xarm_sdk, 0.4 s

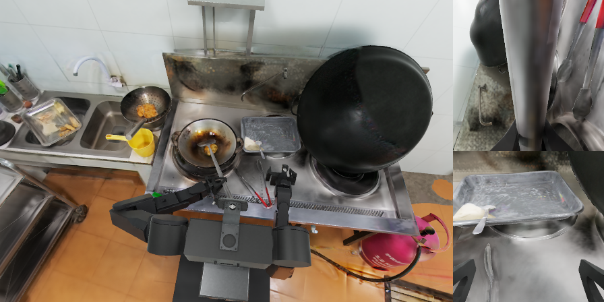R 445 -234 158, 93 -1 -36, -1 -100 0, 99. L 357 44 152, 55 -83 -5, -19 -7 -98, 16. Camera -170 11 1309, 52 3 -86, 10 -100 2
right.set_servo_cartesian([445.0, -233.7, 158.3, -179.9, -69.2, -0.8])
right.set_gripper_position(841)
left.set_servo_cartesian([357.5, 44.5, 151.9, -92.9, -11.4, -145.7])
left.set_gripper_position(133)

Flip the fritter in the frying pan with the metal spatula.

left.set_servo_cartesian([358.0, 43.0, 132.5, -92.7, -9.1, -145.6])
left.set_gripper_position(0)
